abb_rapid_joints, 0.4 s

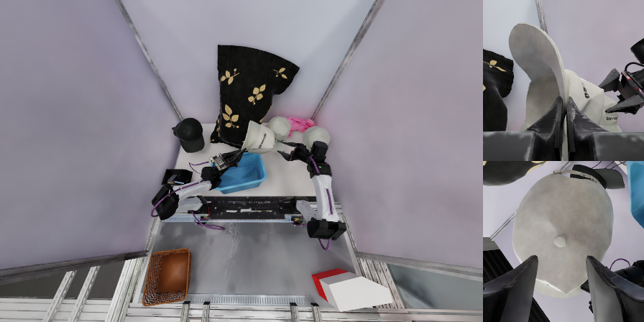R joints -6 52 56 -31 -43 109, 271 -188 330, 70 62 -34, -61 29 -74, 49. L joints -48 67 30 79 11 3, 213 28 397, 35 -66 66, -80 -58 -15, 3. Camera -166 17 955, 49 3 -87, 1 -100 -3
T_ROB_R: MoveAbsJ [-6.1,52.5,55.8,-31.1,-43.4,108.8], vmax, fine, tool0;
T_ROB_R: g_MoveTo 49.4;
T_ROB_L: MoveAbsJ [-48.3,67.2,29.9,79.2,10.8,3.0], vmax, fine, tool0;
T_ROB_L: g_MoveTo 3.0;

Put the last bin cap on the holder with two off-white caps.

T_ROB_R: MoveAbsJ [-2.9,56.7,58.1,-31.4,-43.4,108.6], vmax, fine, tool0;
T_ROB_R: g_MoveTo 49.6;
T_ROB_L: MoveAbsJ [-48.3,67.2,29.9,79.1,10.8,3.0], vmax, fine, tool0;
T_ROB_L: g_MoveTo 0.0;
